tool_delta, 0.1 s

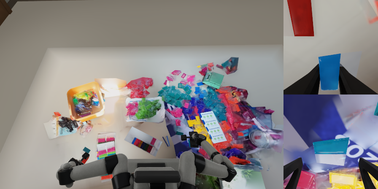R 406 1409 443, -1 100 0, 6 0 100, 84. L -491 1412 235, 2 100 0, 87 -2 -49, 26. Camera 1465, -1 83 55, 100 2 0

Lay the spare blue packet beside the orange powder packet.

R497501501500499500501 L497496500501499501496
